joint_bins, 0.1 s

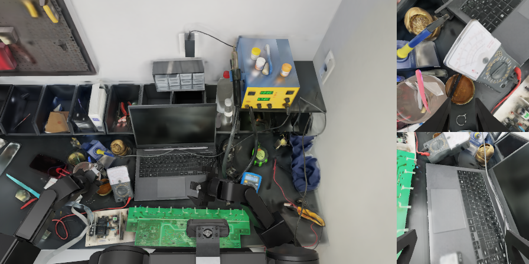R joints -15 13 30 -116 -21 45 58, 328 40 154, 36 76 -54, 91 -17 37, 96. L joints -14 -75 1 107 58 -26 -47, 344 397 151, 45 -24 -86, -70 -70 -16, 26. Camera -22 20 1180, 49 -1 -87, -2 -100 0

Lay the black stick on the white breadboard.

128 128 128 128 128 128 128 246 139 124 116 113 120 103 132 66
